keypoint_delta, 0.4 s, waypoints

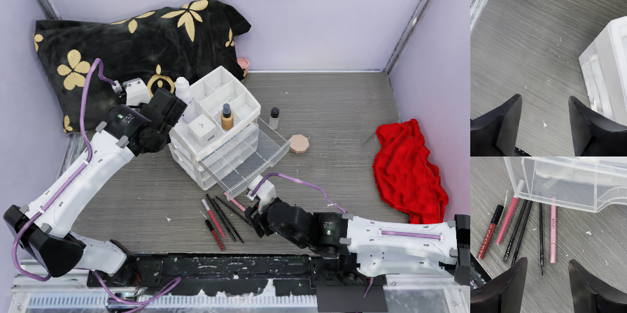R 39 836 311, -61 50 61, 68 -6 73, 44. L -238 699 451, -41 66 63, 88 11 46, 49. Camera 966, -1 87 49, 100 1 0

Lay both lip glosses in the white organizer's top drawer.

R387498455562580460553576456 L427515461586531466563546504
